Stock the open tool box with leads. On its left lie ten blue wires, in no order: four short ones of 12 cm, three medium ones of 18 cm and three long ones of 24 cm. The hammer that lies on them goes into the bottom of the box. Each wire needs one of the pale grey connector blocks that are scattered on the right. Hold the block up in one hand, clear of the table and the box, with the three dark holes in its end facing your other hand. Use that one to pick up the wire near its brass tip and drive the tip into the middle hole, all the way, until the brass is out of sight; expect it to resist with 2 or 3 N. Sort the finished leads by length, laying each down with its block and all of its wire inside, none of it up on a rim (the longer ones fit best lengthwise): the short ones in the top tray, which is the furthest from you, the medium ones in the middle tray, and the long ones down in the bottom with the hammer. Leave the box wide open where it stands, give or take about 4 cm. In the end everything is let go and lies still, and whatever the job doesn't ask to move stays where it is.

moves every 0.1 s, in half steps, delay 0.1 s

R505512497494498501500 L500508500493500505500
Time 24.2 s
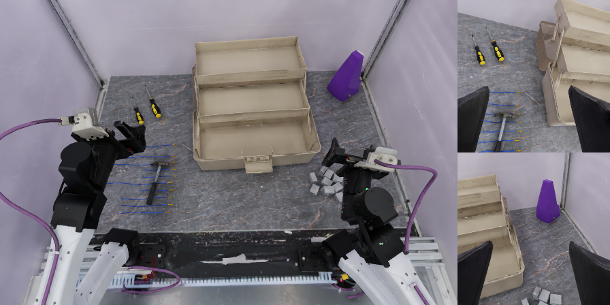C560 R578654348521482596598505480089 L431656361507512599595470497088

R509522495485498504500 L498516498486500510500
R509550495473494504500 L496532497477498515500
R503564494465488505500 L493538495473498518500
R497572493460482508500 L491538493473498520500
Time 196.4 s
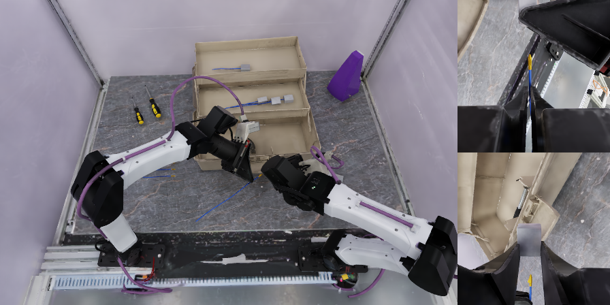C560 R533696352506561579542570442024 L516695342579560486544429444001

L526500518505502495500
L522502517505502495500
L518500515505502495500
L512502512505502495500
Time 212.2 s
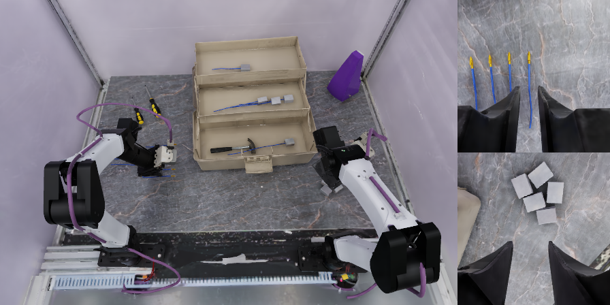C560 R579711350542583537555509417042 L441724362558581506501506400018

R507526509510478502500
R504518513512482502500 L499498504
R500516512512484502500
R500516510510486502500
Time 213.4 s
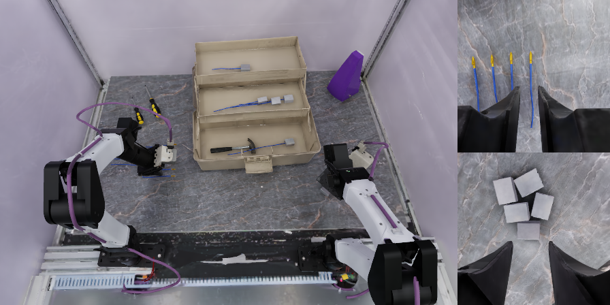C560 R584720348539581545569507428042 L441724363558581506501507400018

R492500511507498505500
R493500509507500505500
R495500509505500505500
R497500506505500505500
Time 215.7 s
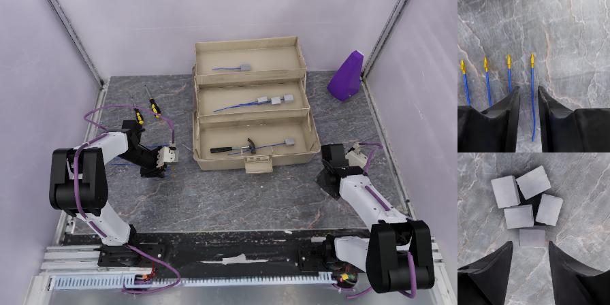C560 R583727349536583542570506428042 L441731364558581502501502400018

R503514496494500497500 L499514496
R502522498492500499500 L501516496496500501500
R500528500490500498500 L501516494
R502528500490500498500 L499516494494500501500
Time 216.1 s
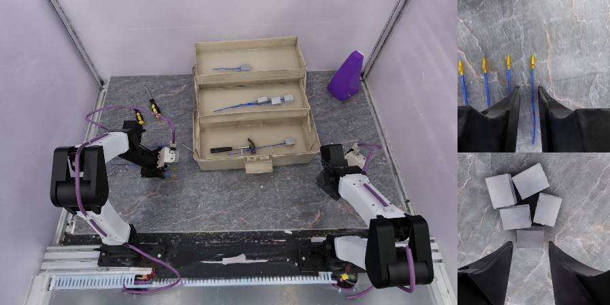C560 R583729349537585539569503428042 L441733364558581501501501400018

R502526500490500498500 L499514494
R502516502 L499514494
R501510504 L499512494
R501502504500500498460 L499512494496500501483
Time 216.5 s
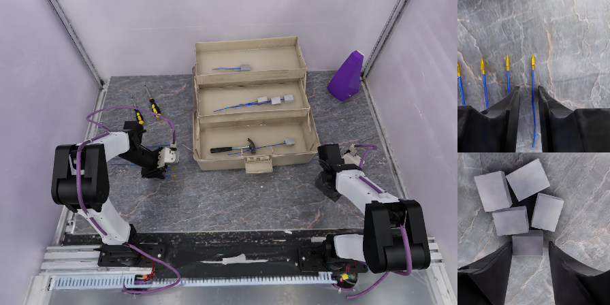C560 R583734348537586534570499428042 L441734364558581500501500400018

R500500502500500498460 L499512494496500501483
R500500500500500498469 L499512496498500502490
R500500500500500498470 L498512498
R502500498500500498470 L498512498
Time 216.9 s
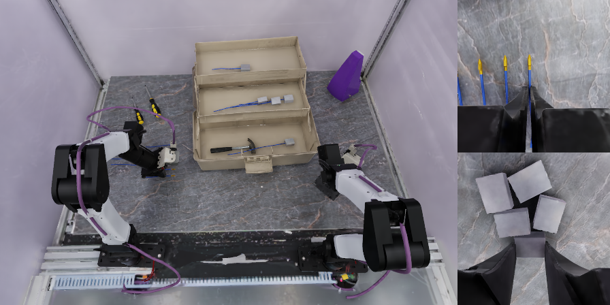C560 R583734349537586535570500428032 L441734364558581500501499400001

L498512498
L498512498
L498512498
R502488498502500498490 L498500498502500500500
R502476498506500499490 L498488498504500501500
R502452498516500500490 L498460498510500502500
R503428496522500501490 L498434498516500500500
R503434492520500501490 L498428498518500501500
R502450490512500500490 L501432494516500500500
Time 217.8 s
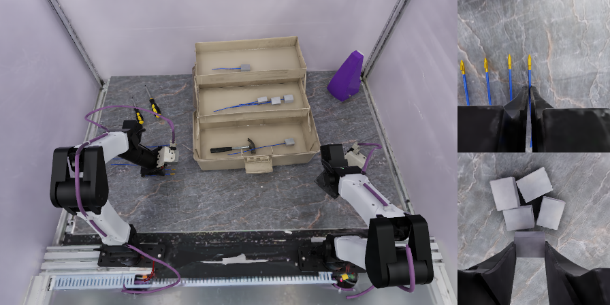C560 R583727350536582544570507428032 L441730365558581504501504400001

R502478488 L500458488
R502492490 L500478484
R501492494 L500484484
R500490498 L500484486
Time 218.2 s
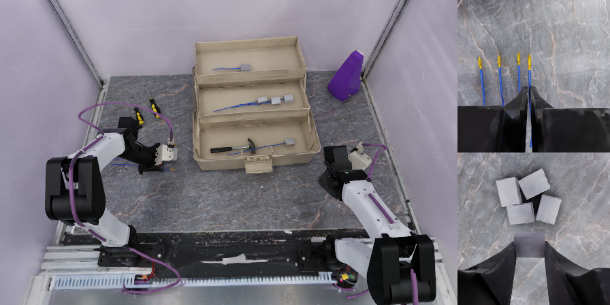C560 R583724349536581546570510429032 L441726365558581508501509400001

R500490498 L500484486
R502490498 L500484488
R502490500 L500486490
R501488504 L499490492
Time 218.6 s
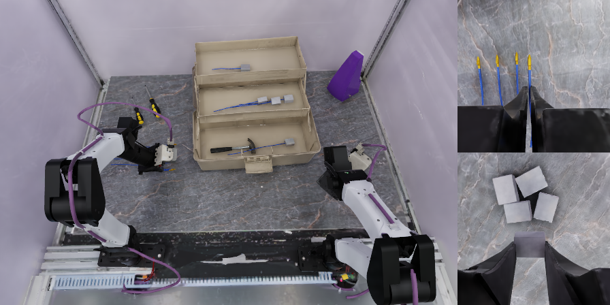C560 R583724348536582545570508429032 L441724365558581508501509400001

R499488506 L501496496
R499488508
R499490508
R501492508
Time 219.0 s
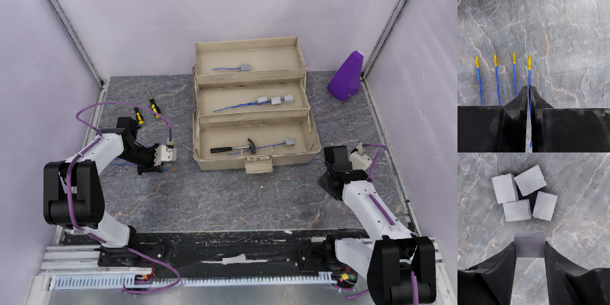C560 R583723348536582545570509429032 L441723364558581508501508400001

R501496504
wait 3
R502500490494500499490
R503498480490500498490
R506520460480500499490
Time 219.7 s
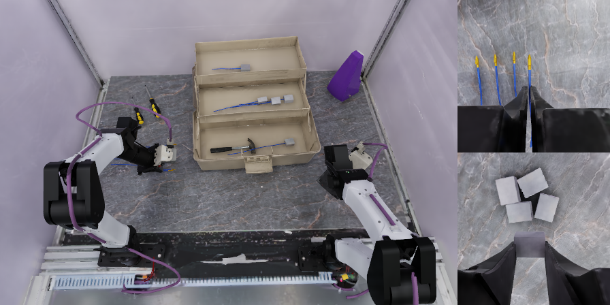C560 R583722348536581545570509429032 L441723364558581508501508400001

R507544442472500498490
R507562442472500498490
R505576442472500500490
R505578452478500499490
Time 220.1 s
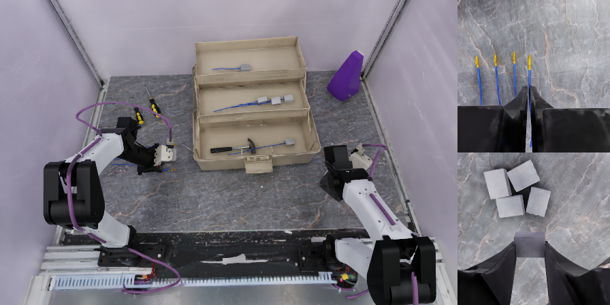C560 R584725345537584540570503429032 L441723364558581508501508400001

R503566470488500500490
R500544488
R501532494
R501526492498502502519
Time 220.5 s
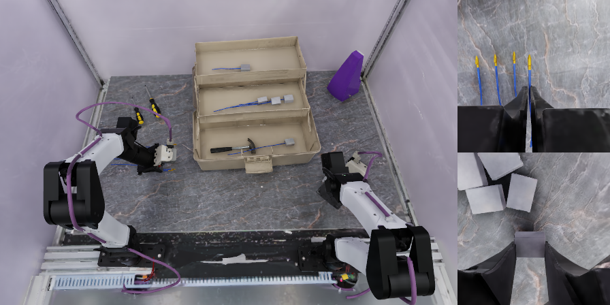C560 R584731341537586535570498429032 L441723364558581508501508400001

R500526488496502501519
R501526482494502501518
R501526482494500501500
R501522482494500501500
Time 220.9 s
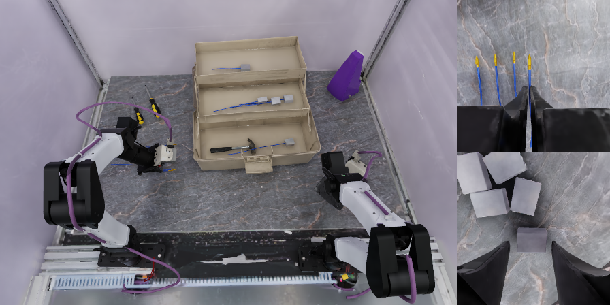C560 R584733341537586535570498429049 L441723364558581508501508400001

R500514490
R498506498
R498504500
R498504500
R497476510502496502500
R497448518504490503500
R495442517500476502500
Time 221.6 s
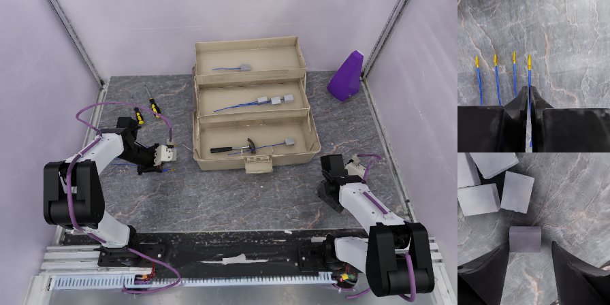C560 R584734340538586533570497429049 L441723364558581508501508400001

R493438519495464503500
R488454510489452504500
R488470500483446503500
R486476498483440503500
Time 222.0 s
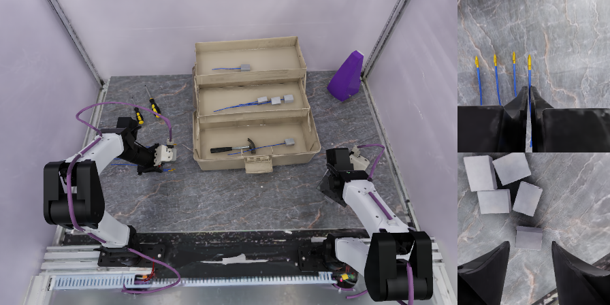C560 R585728342534587537578495438049 L441724364558581507501508400001

R484474500485438504500
R485472506489436504500
R485470508491436505500
R484470510495436505495
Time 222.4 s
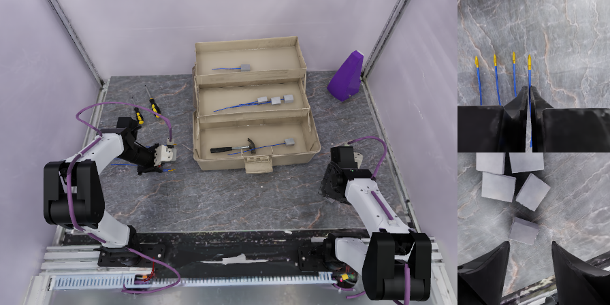C560 R585727341525590536591490461049 L441724364558581507501508400001

R482470509495436505495
R482470511499436506495
R484470512499434506500
R484470512501434506500
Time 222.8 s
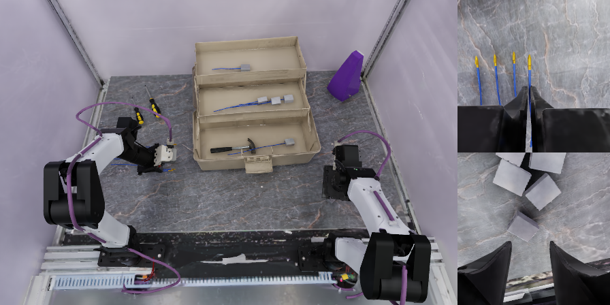C560 R585726341515592537599489486044 L441724364558581507501508400001

R484468512503434505500
R482468513505434505500
R482468513507434505500
R482468513509434505500
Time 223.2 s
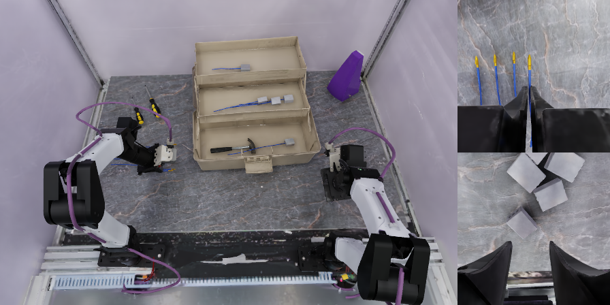C560 R585725341504593537598489517044 L441724364558581507501508400001

R480468513509434505500
R480468513511434506500
R478470511511434506500
R478470511513436506495
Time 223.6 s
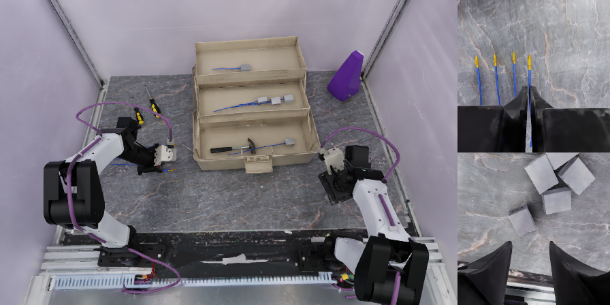C560 R584725340496592538591488539044 L441724364558581507501508400001

R478472511513438506495
R476472510513446508500
R476474509513452508500
R476476510511466510500
